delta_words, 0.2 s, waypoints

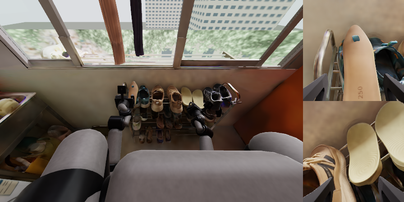R 305 527 467, 11 22 97, 79 58 -22, 50. L -152 430 462, 0 23 97, 100 1 0, 61. Base. Camera 621, 0 72 69, 100 -1 0

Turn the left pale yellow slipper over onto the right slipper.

R left 6 down 11 away 2 tipaway 2 cw 3 tipleft 7 close 1 L right 0 close 1 B500500500
